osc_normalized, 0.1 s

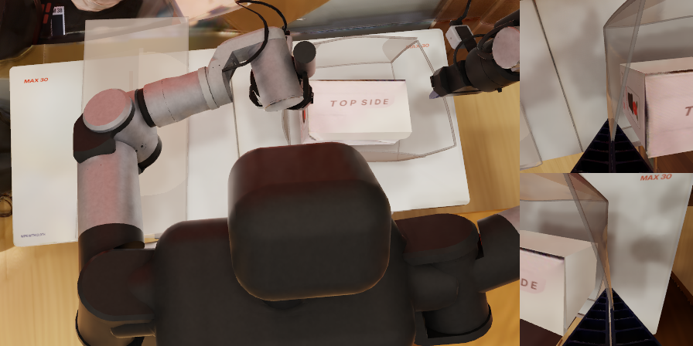R 345 -380 170, 10 29 -95, 8 -96 -28, 4. L 349 -59 183, 12 -13 -98, -16 -98 11, 3. Camera 40 23 1239, 16 -1 -99, -9 -100 0

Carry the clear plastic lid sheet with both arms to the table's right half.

[-0.004, -0.021, -0.055, 0.000, 0.000, 0.000, 1.00, -0.007, -0.021, -0.053, 0.000, 0.000, 0.000, 1.00]
